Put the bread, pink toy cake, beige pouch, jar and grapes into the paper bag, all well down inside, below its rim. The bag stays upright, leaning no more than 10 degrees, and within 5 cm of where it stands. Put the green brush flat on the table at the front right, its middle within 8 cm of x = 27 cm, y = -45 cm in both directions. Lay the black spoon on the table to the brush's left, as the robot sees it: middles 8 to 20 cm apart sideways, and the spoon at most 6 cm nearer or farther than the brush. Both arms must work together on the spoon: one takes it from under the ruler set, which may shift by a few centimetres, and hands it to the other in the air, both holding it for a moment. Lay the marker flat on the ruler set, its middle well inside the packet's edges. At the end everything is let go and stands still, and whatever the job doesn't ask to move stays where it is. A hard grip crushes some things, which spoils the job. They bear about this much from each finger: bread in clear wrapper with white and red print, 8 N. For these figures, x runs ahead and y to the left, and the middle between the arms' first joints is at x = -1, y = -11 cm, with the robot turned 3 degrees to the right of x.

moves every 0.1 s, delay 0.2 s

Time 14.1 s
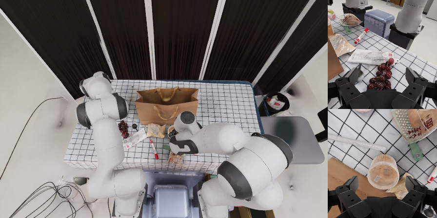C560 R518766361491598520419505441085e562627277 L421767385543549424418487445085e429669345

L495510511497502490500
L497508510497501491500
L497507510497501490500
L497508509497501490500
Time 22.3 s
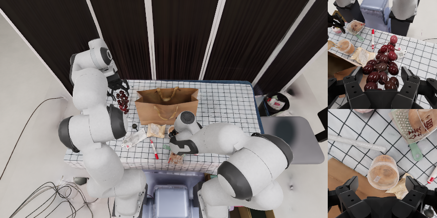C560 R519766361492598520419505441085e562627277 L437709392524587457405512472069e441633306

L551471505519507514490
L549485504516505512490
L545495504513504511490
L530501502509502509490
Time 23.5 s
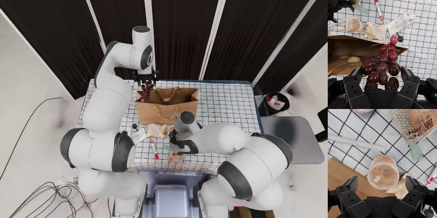C560 R519766361492598520419505441085e562627277 L474695402497600494400496495068e449628289

L519501502507499506490
L515502502505498505490
L511502503505498505490
L511502504505498505490
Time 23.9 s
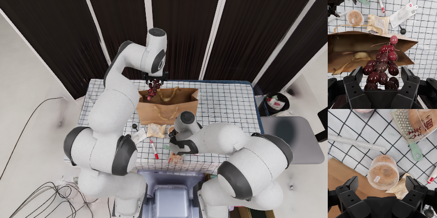C560 R519766361492598520419505441085e562627277 L484695404491600502400491499068e451628289

L512503503504498505490
L511503503504498504490
L510503503503498504490
L509502503503498504490
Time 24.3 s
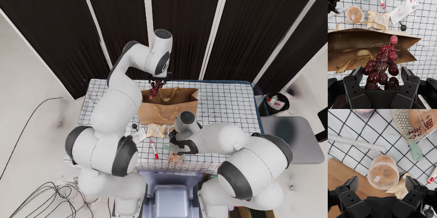C560 R519766361492598520419505441085e562627277 L487694405488599506401488500068e452628289

L508502503503498504490
L508501504503498503490
L506501503503497503490
L503500503502497502490
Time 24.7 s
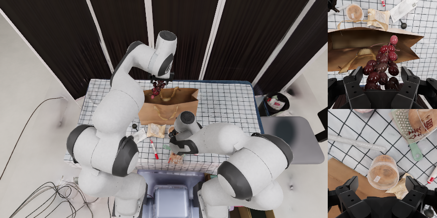C560 R519766361492598520419505441085e562627277 L490695405486599508401486501068e452628289

L502500502502496502490
L501500502502496502490
L501500502502496502490
L501500502502497502490
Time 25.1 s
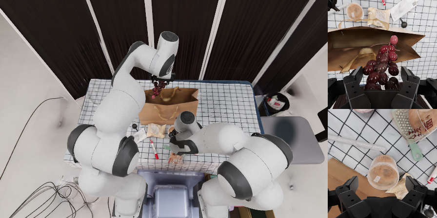C560 R519766361492598520419505441085e562627277 L491695405486599509401486501068e453628289

hold
hold
hold
hold
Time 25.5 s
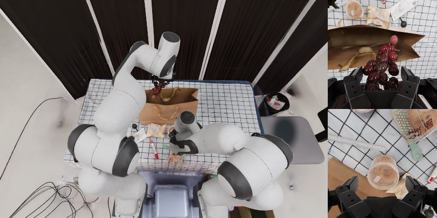C560 R519766361492598520419505441085e562627277 L491695406484598510401484499068e453628289

hold
hold
L499512500
L499523500
L499538500
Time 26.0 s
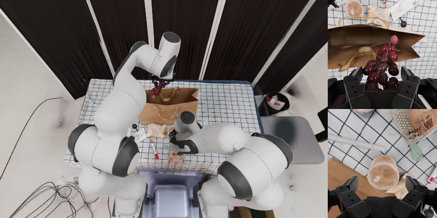C560 R519766361492598520419505441085e562627277 L492695406484598510401484498068e453628290

L498548498
L497551497499499500490
L497552496
L496550495
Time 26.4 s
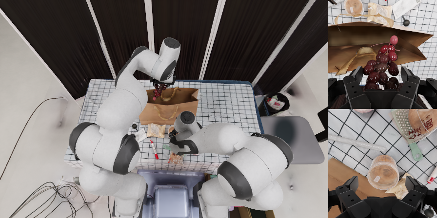C560 R519766361492598520419505441085e562627277 L492705407484598510401484498068e453628292

L496549495
L496548495
L496549496
L495548496
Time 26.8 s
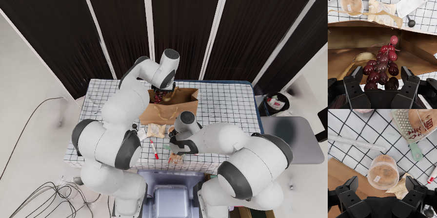C560 R519766361492598520419505441085e562627277 L492720407484598510401484498068e454629295

L495549496
L495550497
L495548497
L494534497
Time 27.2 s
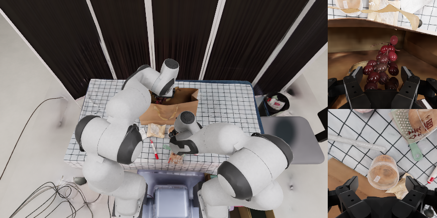C560 R519766361492598520419505441085e562627277 L493734407484598510401484498068e454630299

L494530498
L493525499
L493524499
L493523498
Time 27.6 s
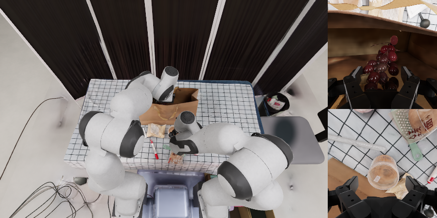C560 R519766361492598520419505441085e562627277 L493746406484598509401484498068e455632304

L494518498
L494515498
L494512498
L494511498
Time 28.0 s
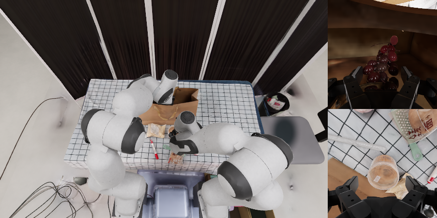C560 R519766361492598520419505441085e562627277 L493752406484598509401484498068e456633307

L493511498
L493512498
L493512498
L494509498
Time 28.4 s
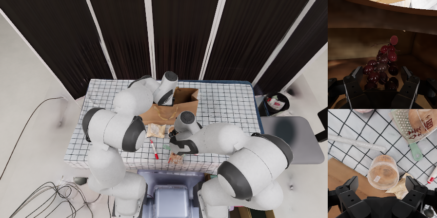C560 R519766361492598520419505441085e562627277 L493755407484598510401484498068e456634309

L494506497
L494503498
L494502498
L494501498
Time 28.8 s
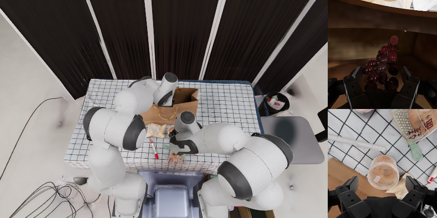C560 R519766361492598520419505441085e562627277 L493757407484598509401484498068e456635310

L494502498
L495501497
L496501497
L498499497
L499498498
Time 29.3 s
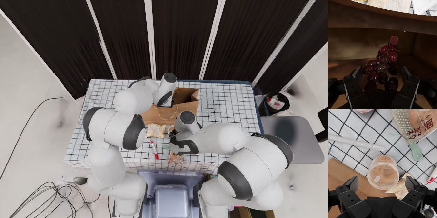C560 R519766361492598520419505441085e562627277 L491758407484598510401484498068e456635310

L500497499
L500497499
L500497499
L500498499
hold
